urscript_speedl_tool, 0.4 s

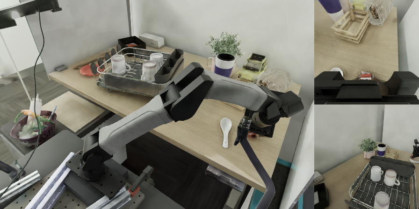R 365 559 552, 24 72 65, 93 2 -37, 51. Camera 784, 1 61 79, 100 -1 0

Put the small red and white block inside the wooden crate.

speedl(in_tool([0.000, 0.002, 0.000, 0.01, 0.00, 0.00]), a=5)
rq_move(151)
